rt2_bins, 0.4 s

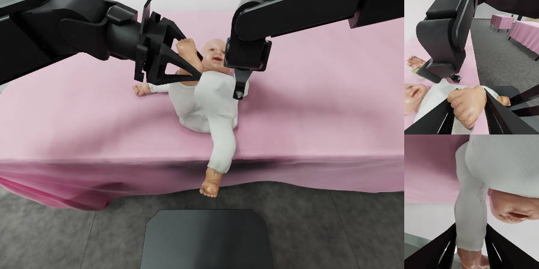R 641 -105 130, 77 -26 -59, 27 96 -7, 45. L 468 36 231, -6 -92 -39, -100 6 2, 44. Base. Camera 216 26 423, 50 -1 -87, 0 -100 0

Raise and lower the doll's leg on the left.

0 128 128 129 128 129 128 170 127 128 128 128 128 128 170 128 128 128
